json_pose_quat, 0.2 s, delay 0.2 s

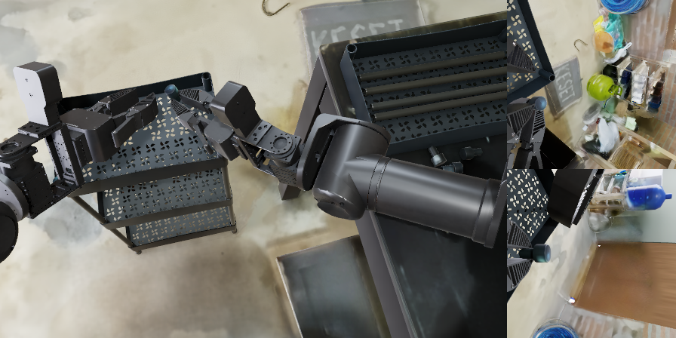R 552 70 742, 66 68 -33, 73 -68 6, 10. L 541 130 782, 67 -57 -48, -46 -82 33, 34. Camera 147 -4 1467, 35 -4 -94, -12 -99 0
{"right": {"position": [0.552, 0.070, 0.742], "rotation": [0.209, -0.740, -0.342, -0.540], "gripper": 0.010}, "left": {"position": [0.541, 0.130, 0.782], "rotation": [0.264, 0.849, -0.138, 0.436], "gripper": 0.034}}

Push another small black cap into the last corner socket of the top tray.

{"right": {"position": [0.558, 0.089, 0.732], "rotation": [0.220, -0.748, -0.293, -0.554], "gripper": 0.000}, "left": {"position": [0.541, 0.127, 0.787], "rotation": [0.265, 0.846, -0.142, 0.440]}}
